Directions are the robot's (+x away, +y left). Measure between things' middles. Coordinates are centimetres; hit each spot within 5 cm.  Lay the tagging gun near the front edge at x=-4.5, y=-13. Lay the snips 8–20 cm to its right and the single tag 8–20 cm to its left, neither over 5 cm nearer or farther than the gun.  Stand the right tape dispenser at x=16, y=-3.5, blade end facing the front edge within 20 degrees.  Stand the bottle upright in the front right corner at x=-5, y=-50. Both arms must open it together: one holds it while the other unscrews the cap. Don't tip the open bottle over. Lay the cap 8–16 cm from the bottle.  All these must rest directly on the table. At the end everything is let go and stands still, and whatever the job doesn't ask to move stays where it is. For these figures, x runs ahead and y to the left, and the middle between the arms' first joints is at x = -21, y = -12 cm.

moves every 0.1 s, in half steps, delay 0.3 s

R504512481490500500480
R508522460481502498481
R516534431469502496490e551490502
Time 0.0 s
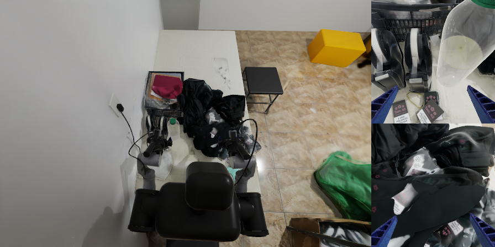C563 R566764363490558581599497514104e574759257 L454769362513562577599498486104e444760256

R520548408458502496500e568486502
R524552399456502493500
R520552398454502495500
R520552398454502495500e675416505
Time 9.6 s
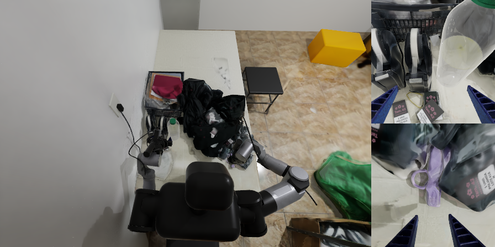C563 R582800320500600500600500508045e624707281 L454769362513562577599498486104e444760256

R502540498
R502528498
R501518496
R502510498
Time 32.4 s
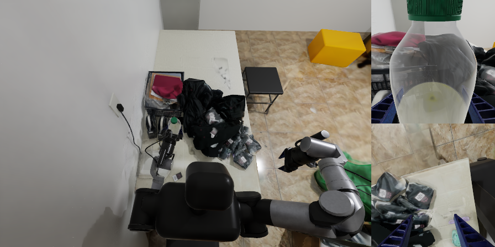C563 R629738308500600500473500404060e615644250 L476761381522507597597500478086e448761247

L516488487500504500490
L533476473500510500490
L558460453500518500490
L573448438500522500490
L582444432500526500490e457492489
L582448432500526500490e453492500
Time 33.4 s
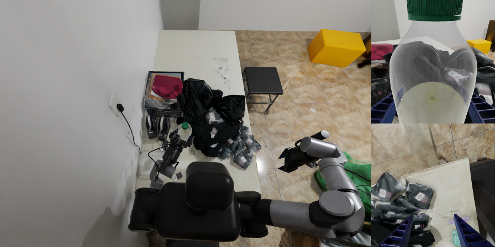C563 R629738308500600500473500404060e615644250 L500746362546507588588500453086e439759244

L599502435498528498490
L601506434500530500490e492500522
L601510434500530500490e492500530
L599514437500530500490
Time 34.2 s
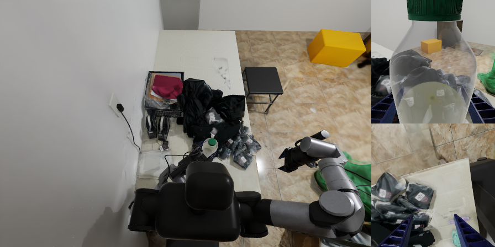C563 R629738308500600500473500404060e615644250 L541745334579507561561500421086e437759252

L593526436500530500490
L591530436500530500490
L589532439500530500490
L589534439500530502490
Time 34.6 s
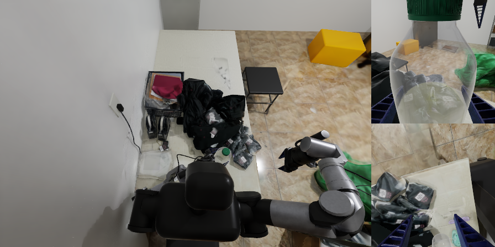C563 R629738308500600500473500404060e615644250 L561750321591507542542500409086e440759262

L589536439500530502490
L587534437500528500490
L585536439500528500490
L585536439500530502490
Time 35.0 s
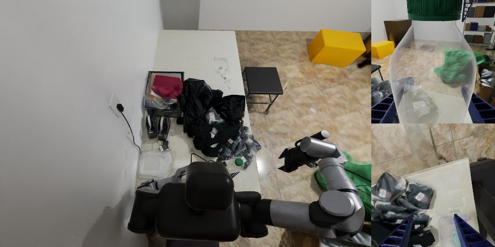C563 R629738308500600500473500404060e615644250 L579756307598507520520500402086e448756275

L570536453502524502490
L558536464502518502490
L536538478500512502490
L520534490500506500490
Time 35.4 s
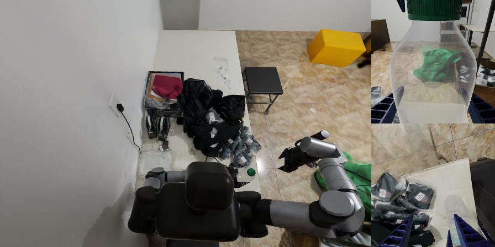C563 R629738308500600500473500404060e615644250 L596763295600507500500500400086e458751288

L508532498
L504526501
L503514504
L502508502
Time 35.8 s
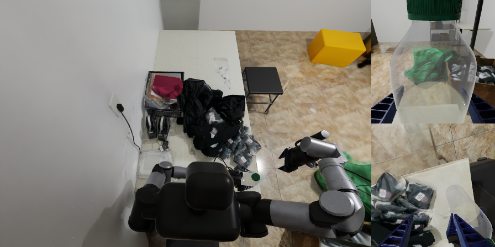C563 R629738308500600500473500404060e615644250 L601770291600507494494500400086e466746293

L502506502
L502506502
L500506502
L500506502
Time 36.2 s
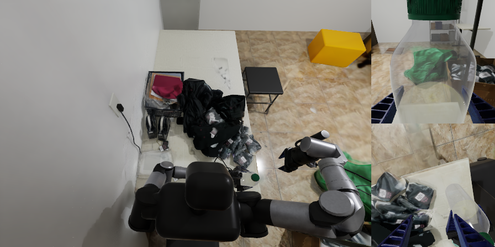C563 R629738308500600500473500404060e615644250 L601772291600506494494500400086e467746293

L500506502
L500506502
L500506502
L500506502
L498504502
L498504500
L498504500
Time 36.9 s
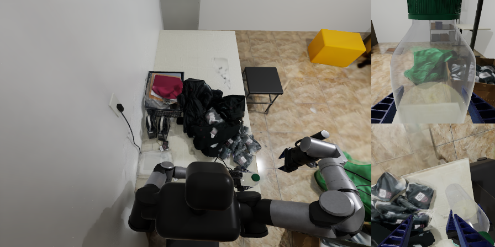C563 R629738308500600500473500404060e614643250 L601772291600506494494500400086e467746293

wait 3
R482500491500504500500
R464502483500508500500
R438504466500514500500
R417506454500518500500
R409506447498518500500
R409508447498518500500
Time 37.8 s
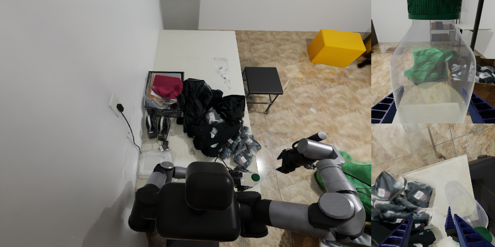C563 R623738305500600501466501406060e610639247 L601772291600506494494500400086e467746293

R419508455498516500500
R429506462498512502500
R452502475500508502500
R472502483
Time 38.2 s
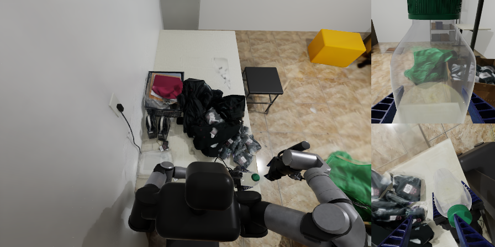C563 R605739295501600500453500412060e600633240 L601772291600506494494500400086e467746293

R486502493
R496500499
R498500502
hold
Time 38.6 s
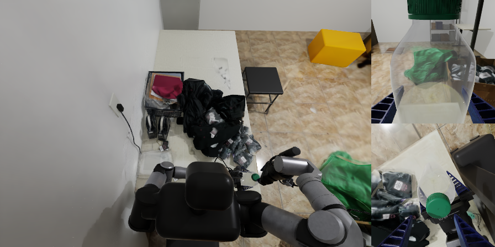C563 R598740291500600500450500414060e596631236 L601772291600506494494500400086e467746293

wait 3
R495510497
R491520494
R492532491
R493540493
R494532493
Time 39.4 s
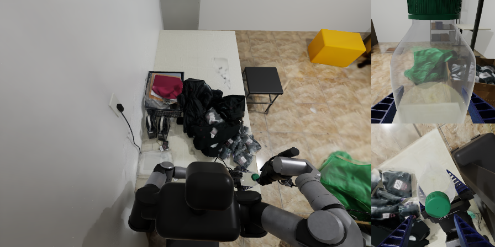C563 R597741292500600501449501414060e596631237 L601772291600506494494500400086e467746293

R496522493
R501512496
R501506496
R502502500500502498476
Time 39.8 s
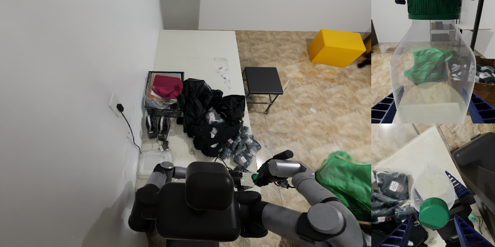C563 R596747291500600501450501414060e597631241 L601772291600506494494500400086e467746293

R500500500500502498476
R500500498500500500487
R502500500500498500494
R502500500500500500494
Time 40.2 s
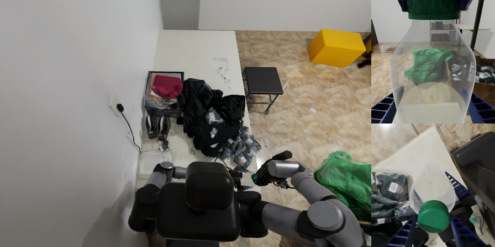C563 R596748291500600500449500414042e597631242 L601772291600506494494500400086e467746293

R502500500500500500494
R502500500500476500504
R500500500500452500500
R500500500500428500500
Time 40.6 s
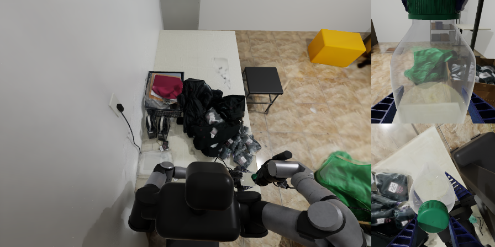C563 R596748291500600500449500414042e599631241 L601772291600506494494500400086e467746293

R500500500500410500500
R500500502500402500500
R500498502500400500500
R500496502500398500500
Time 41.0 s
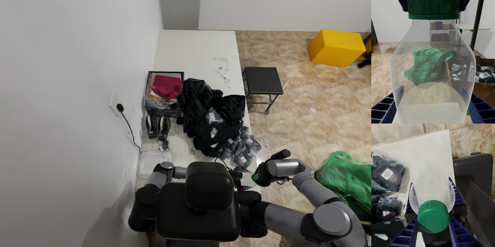C563 R596748290500600500499500400042e604636240 L601772291600506494494500400086e467746293

R500494502500398500500
R498492502500398500500
R498490502502396500500
R498490502502402500500
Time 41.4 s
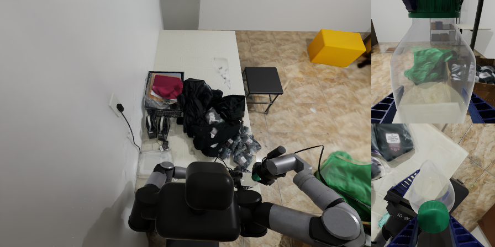C563 R596748290500600500570500428042e612642240 L601772291600506494494500400086e467746293

R498492502500408500500
R498490502500428502500
R498488502500446502500
R498484502500466500500
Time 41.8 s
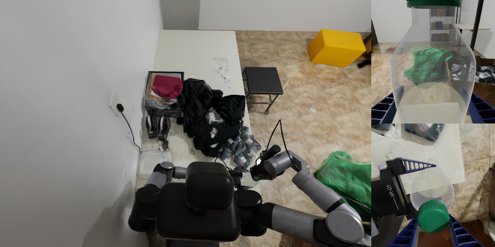C563 R596746290500600500600500496042e616647240 L601772291600506494494500400086e467746293

R498480502500482500500
R496486503502492502500
R498496502
hold
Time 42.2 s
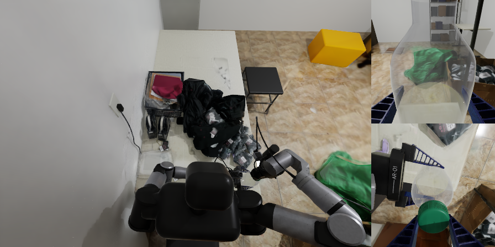C563 R596743290500600499597500524042e618648239 L601772291600506494494500400086e467746293

hold
hold
hold
L500500502500500502519
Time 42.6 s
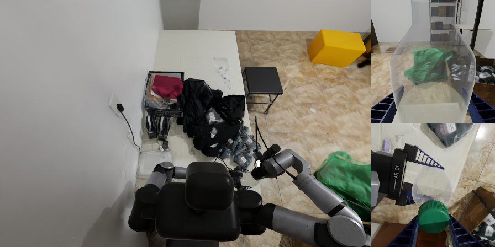C563 R596742291500600501597500525042e617648238 L601772291600506494494500400086e467746293

L500500502500500502519
L500498500500500500515
L504490499
L504492499
L502494500
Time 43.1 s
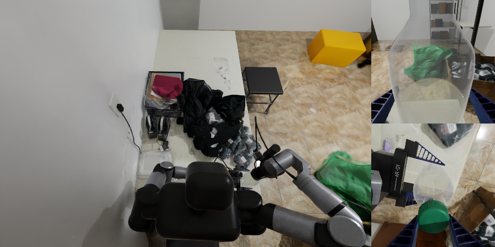C563 R596742291500600501597500525042e617648238 L601773291600508494494500400103e467746293

hold
L490498500
L478498503
L456498505
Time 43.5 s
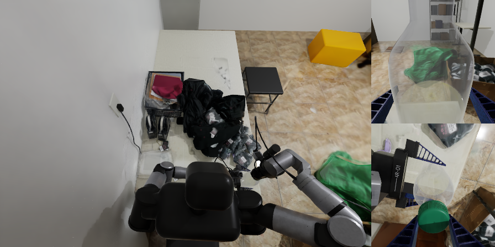C563 R596742291500600501597500525042e617648238 L601772291600507494494500400103e465746293

L441494502
L434488508500498502500
L433478514501494504500
L432466526499490506500
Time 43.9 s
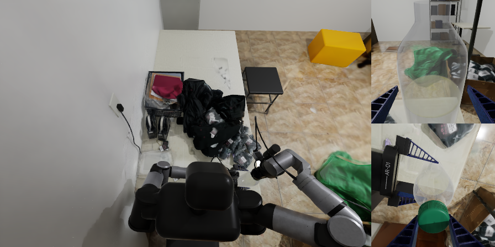C563 R596742291500600501597500525042e617648238 L593772292600508495495500400103e458747293

L429460533498486509500
L459470521499492504500
L488486502
hold
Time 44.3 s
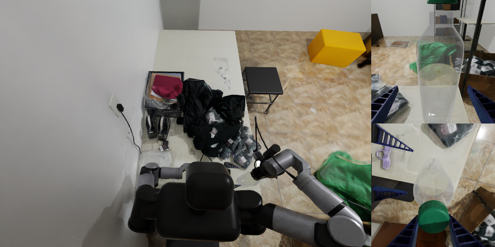C563 R596742291500600501597500525042e617648238 L578767298599514501501501400103e445748291

hold
hold
hold
hold
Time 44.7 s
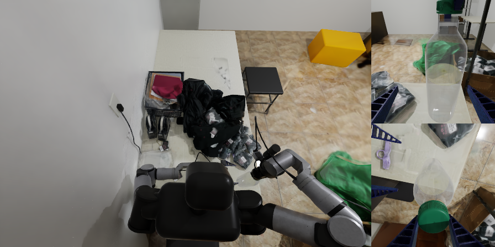C563 R596742291500600501597500525042e617648238 L576766298599514502502500400103e441749290

L500500508502498502500e502502498
L496504538503492505500e500500500
L489510576506486511500e501498504
L479514615510478516500e502494508
L463512649510470520500e502492512
L444510675509466525500e501490514
L420506696508458527500e501488516
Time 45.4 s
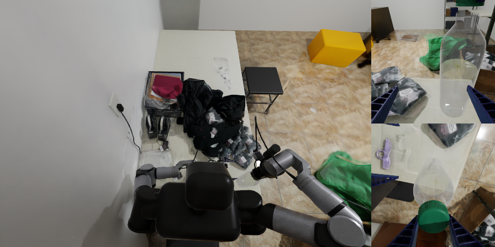C563 R596742291500600501597500525042e617648238 L574768312597522512511505401103e441748291

L392500706506452527500e499488516
L363496704500448529500e499486516
L334492696494444528500e497486517
L311488674489442525500e497486517
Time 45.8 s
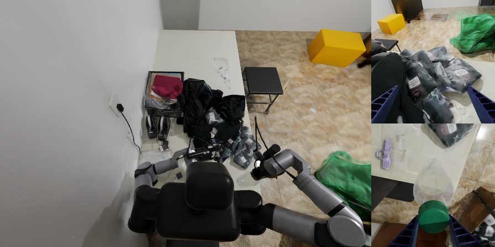C563 R596742291500600501597500525042e617648238 L557770351583538540538515409103e441746294

L295488647484442520500e495486515
L289492613477442515500e495486515
L288496579474442512500e495486513
L299500546471446508500e494486511
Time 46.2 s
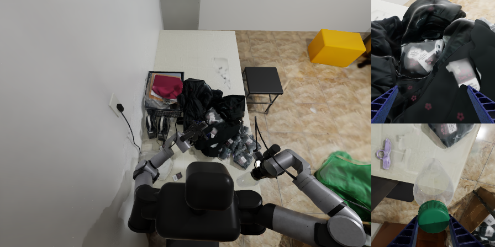C563 R596742291500600501597500525042e617648238 L519769387551556565568518430103e440743297

L316506518468450503500e494488511
L340508494469456498500e494490509
L366512477471462496500e493492506
L393512469474468493500e495494505
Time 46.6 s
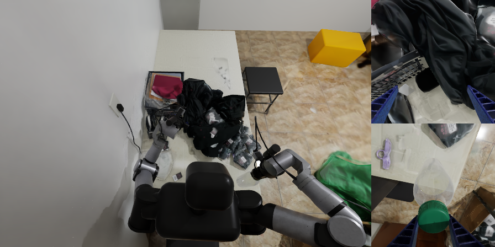C563 R596742291500600501597500525042e617648238 L476769398520574565590512458103e439740299

L418510470478474492500e497494505
L446508474483482495500e499496504
L472506485491490496500e498498502
L491504494e500500500
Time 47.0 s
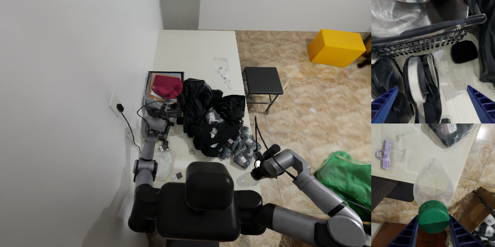C563 R596742291500600501597500525042e617648238 L452772392509585553598502480103e438739301

L497504496
L500502498
L500502498
hold
